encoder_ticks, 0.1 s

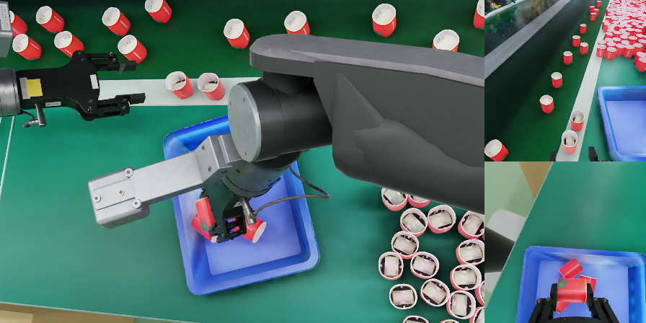R joints 73 45 -96 -118 32 37 44, 247 12 92, -17 47 -87, 94 35 1, 35. L joints -62 70 96 -98 -55 -2 -31, 414 148 85, 30 -77 -57, -93 -36 0, 44. Camera 158 -199 707, 23 27 -93, 9 -96 -26
2873,2559,955,707,2413,2465,2553,35,1338,2840,3145,931,1428,2031,1694,44

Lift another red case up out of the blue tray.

2876,2563,972,699,2410,2475,2564,16,1338,2840,3145,931,1428,2031,1694,44
